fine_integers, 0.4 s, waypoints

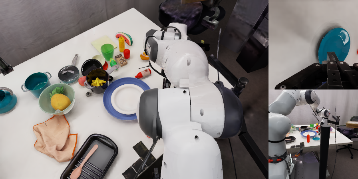R 426 -397 57, -35 42 -84, -54 64 55, 0. Camera 142 11 857, 43 -34 -83, -63 -78 -1
42613,-39725,5656,9677,-26631,-7945,0

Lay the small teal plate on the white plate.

43096,-40338,5566,9662,-26531,-8246,0
